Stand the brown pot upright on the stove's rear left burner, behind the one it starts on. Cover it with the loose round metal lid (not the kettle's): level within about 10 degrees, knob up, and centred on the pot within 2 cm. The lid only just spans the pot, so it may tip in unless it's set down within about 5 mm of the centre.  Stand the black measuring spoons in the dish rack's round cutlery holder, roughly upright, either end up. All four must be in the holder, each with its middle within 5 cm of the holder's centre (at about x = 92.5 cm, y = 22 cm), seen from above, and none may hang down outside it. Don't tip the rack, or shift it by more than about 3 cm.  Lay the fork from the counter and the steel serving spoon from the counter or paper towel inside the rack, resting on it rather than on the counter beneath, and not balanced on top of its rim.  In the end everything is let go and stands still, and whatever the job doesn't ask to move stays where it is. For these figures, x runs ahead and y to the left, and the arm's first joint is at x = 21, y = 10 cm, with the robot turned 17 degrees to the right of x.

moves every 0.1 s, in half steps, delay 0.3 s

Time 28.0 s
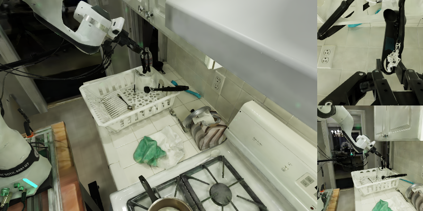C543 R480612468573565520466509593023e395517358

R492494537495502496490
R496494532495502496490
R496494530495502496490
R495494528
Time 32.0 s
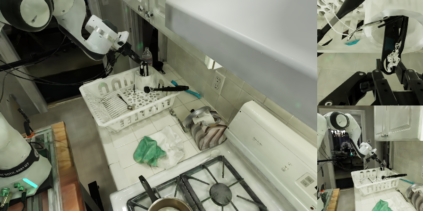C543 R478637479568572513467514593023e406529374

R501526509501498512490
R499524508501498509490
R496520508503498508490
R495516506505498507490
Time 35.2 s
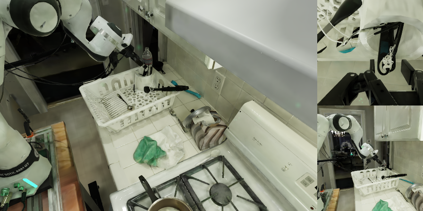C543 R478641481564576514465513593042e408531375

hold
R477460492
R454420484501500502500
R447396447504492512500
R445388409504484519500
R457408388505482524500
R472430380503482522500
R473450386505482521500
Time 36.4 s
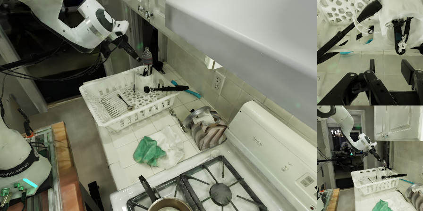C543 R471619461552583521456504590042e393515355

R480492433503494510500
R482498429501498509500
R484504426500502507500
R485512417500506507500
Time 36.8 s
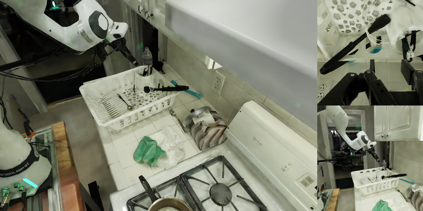C543 R468619449545587521455502589042e385512348

R490508434502504506500
R491508433502504506500
R491510428502504506500
R489512419502506506500
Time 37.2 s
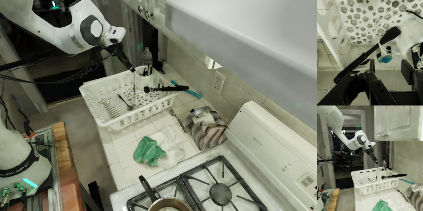C543 R465621437543589518458502591042e379510343

R490508438502504503500
R489508436501504504500
R487508433502506506500
R486512422500506507500
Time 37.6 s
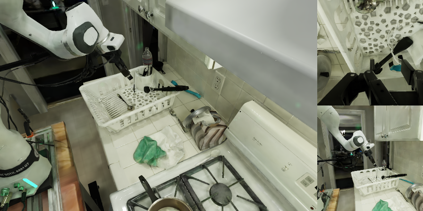C543 R463624425540590514463502593042e373509338

R490508438501504504500
R489508436501504504500
R491508433499506506500
R492510423500508507500
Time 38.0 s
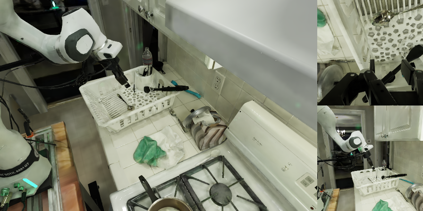C543 R461627414538592511467502594042e369509334

R495506437499506506500
R499506432497506507500
R502506427497506507500
R507508417497508510500
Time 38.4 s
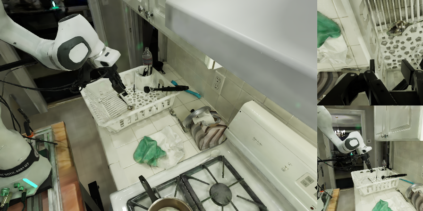C543 R460629403535593509472502596042e365510330

R510506434497506507500
R517504431497508507500
R526504425497508507500
R532506414496510508500
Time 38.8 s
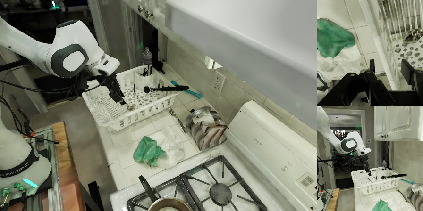C543 R459632392532595506476502597042e362510327

R531504429496508505500
R535504429496508505500
R541504427495508506500
R549504416494508509500
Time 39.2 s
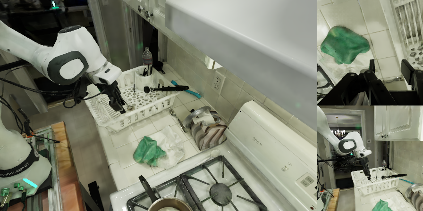C543 R462634381528596503481503598042e361510325

R545502432495506506500
R556502433495506506500
R565504432495508506500
R573506424494508509500
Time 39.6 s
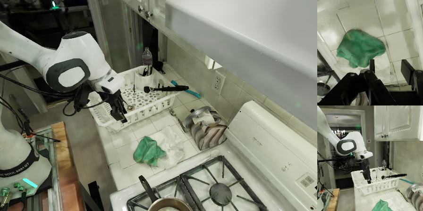C543 R465635370525597500486504599042e362510324

R568506437493506507500
R573508436494506509500
R576508434493508510500
R581508423493508510500
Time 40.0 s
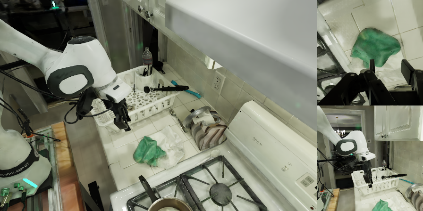C543 R470635360522597498491504599042e364510325

R571508438493506507500
R574508435494506509500
R575510432494508509500
R581510423494510509500
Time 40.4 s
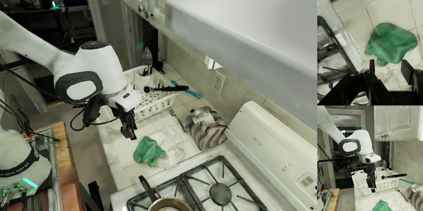C543 R477636350519598495495506600042e371509327

R571508438496508508500
R573510436494506509500
R575512432495508511500
R581512423495508511500
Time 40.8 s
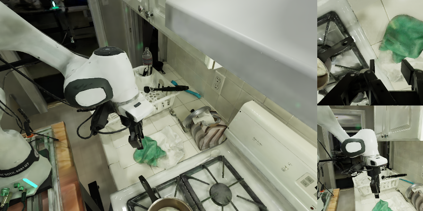C543 R484637341515599492500508600042e378509328

R573510436496506508500
R573512434494506509500
R575514432495508511500
R581514423495510511500
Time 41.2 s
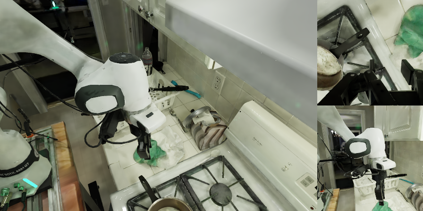C543 R491638331511599489505510599042e385510330

R573512436496506508500
R573518434496506508500
R571522435497508510500
R571524435497508510500
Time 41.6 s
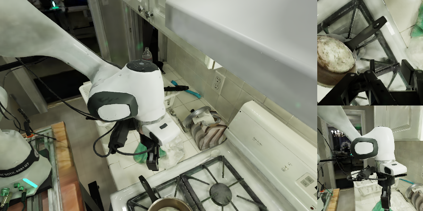C543 R498639322507599486509513599042e393512331

R569524439497506510500
R556520458497504507500
R545528470497504507500
R537532479499502506500
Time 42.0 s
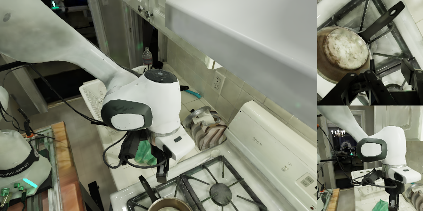C543 R504641313503599484513515598042e401514332

R531534481499502506500
R529534482501504504500
R529530482
R530528484501504504500
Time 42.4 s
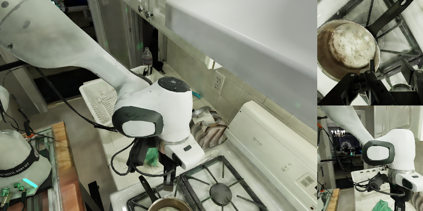C543 R507644310500598483515517597042e407517333

R530526484
R528526485
R527524486
R525520490
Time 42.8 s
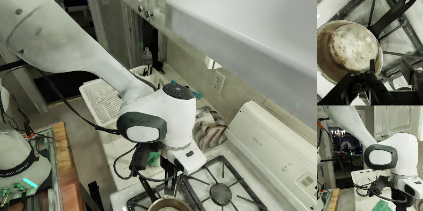C543 R508647308498598482516518597042e410518333

R526514491
R525510494
R525510494
R524510493
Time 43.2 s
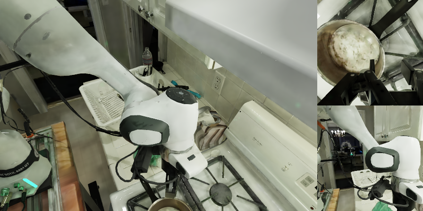C543 R508649307497598482516519597042e412519334

R521510495
R515508497
R510506503
R503502505
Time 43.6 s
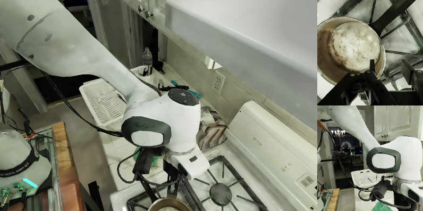C543 R510649306497598482517518597042e413520334

R501498504
R497496502
R497496500
R496496501
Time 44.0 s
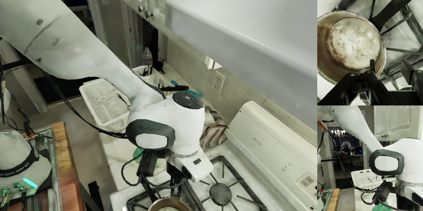C543 R511651306497598482516518597042e415521334

R496496501
R496496501
R496496501
R496496501
R496496501
R496496501
R496498501
R496500501
R494500502
R496502501
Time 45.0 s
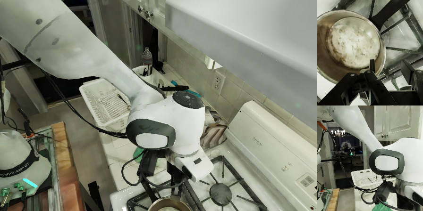C543 R512650306497598483516518597042e415521334

hold
hold
hold
hold
R499522496
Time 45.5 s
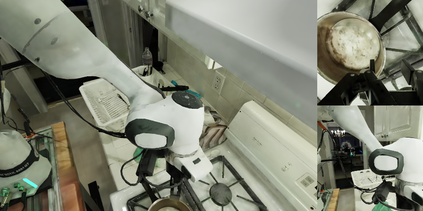C543 R511650306497598483516518597042e415521334

R497540492
R499546491
R506554491
R510554490
R513552491
R516546491
R517538493
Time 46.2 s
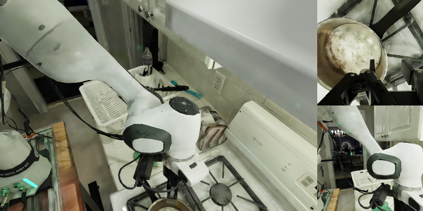C543 R508655306496598483516518597042e417522334

R517534493
R515532494
R517532493
R515534494
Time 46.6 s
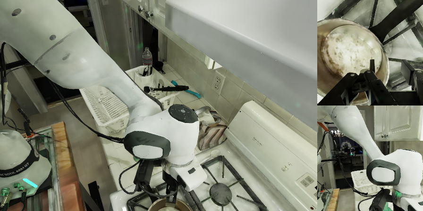C543 R508660305495598483516518597042e419524334

R515530494
R515524494
R517518496
R517516496
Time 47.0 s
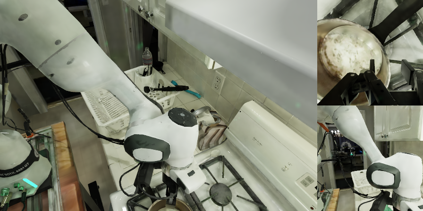C543 R508662304495598483516518597042e420525334

R515512497
R512510496
R509504499
R507500500
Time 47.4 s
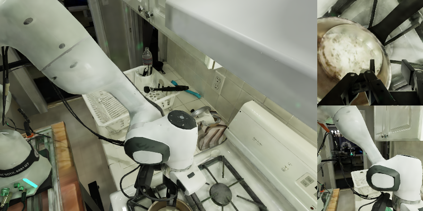C543 R509664304497598483516517597042e422526334

R504498499
hold
hold
hold
